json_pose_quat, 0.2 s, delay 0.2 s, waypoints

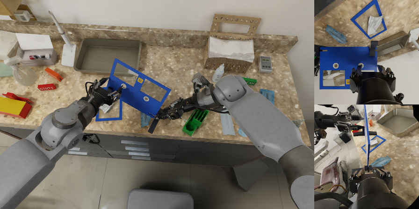R 472 37 101, -10 75 -65, 87 -25 -42, 28. L 557 217 194, 84 -22 -50, 37 90 23, 59. Camera 176 24 821, 43 3 -90, 8 -100 0
{"right": {"position": [0.472, 0.037, 0.101], "rotation": [0.379, -0.771, -0.481, -0.173], "gripper": 0.028}, "left": {"position": [0.557, 0.217, 0.194], "rotation": [0.498, 0.222, 0.838, 0.003], "gripper": 0.059}}

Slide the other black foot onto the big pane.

{"right": {"position": [0.476, 0.048, 0.104], "rotation": [0.376, -0.772, -0.483, -0.171], "gripper": 0.000}, "left": {"rotation": [0.497, 0.223, 0.839, 0.002], "gripper": 0.018}}
